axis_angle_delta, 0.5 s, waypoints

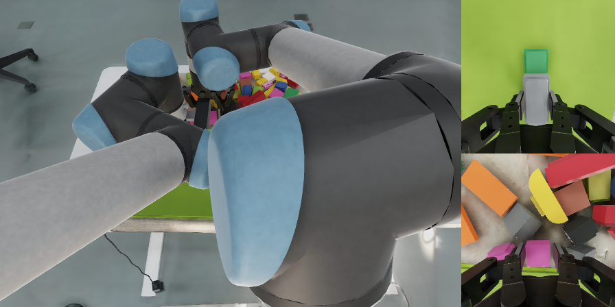R 637 65 34, 0 0 -100, 2 -100 0, 37. L 473 127 48, 0 0 -100, -100 5 0, 30. Camera 86 -6 625, 57 2 -82, 0 -100 -3

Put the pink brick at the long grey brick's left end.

right rotation: 0.00 0.00 1.00 0.5; gripper: 0.0
left position: 0.0 0.0 -0.3; rotation: 0.74 0.25 -0.62 0.1; gripper: 0.0
